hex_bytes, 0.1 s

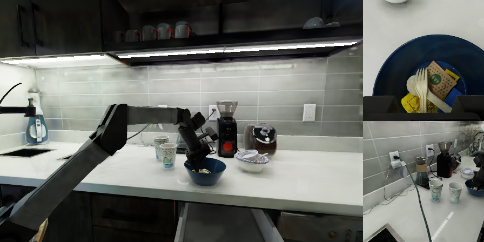R 60 271 611, 47 87 17, 8 15 -99, 25. Camera 315, 0 11 99, 100 1 0

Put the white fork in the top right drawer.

803806804800800800A4D
